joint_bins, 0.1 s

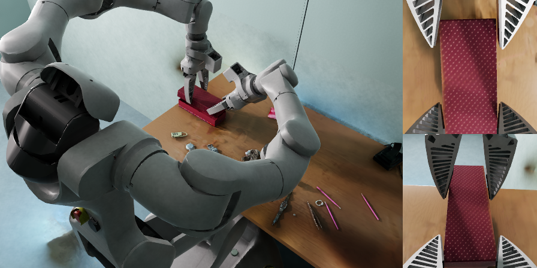R joints -21 -14 -72 -61 24 -28 52, 582 174 77, 4 67 -74, 100 -1 5, 72. L joints -14 40 120 -76 -26 30 -65, 579 273 73, -1 0 -100, -100 -2 1, 73. Camera -224 -457 983, 52 46 -72, 66 -75 0

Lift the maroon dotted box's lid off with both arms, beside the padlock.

128 128 128 128 128 128 128 147 128 128 128 128 128 128 128 148
